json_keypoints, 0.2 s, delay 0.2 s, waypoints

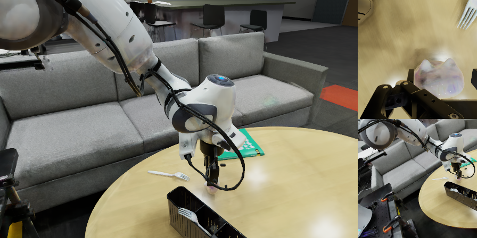R 728 79 70, 4 12 -99, 39 91 12, 80. Camera 391 -423 601, 37 80 -48, 91 -42 0
{"arm": {"points": [723.4, 64.6, 189.3, 708.4, 33.1, 64.1, 747.5, 124.3, 76.3]}}

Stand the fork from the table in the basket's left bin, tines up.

{"arm": {"points": [722.7, 64.0, 201.2, 708.5, 33.0, 75.9, 747.3, 123.7, 88.5]}}
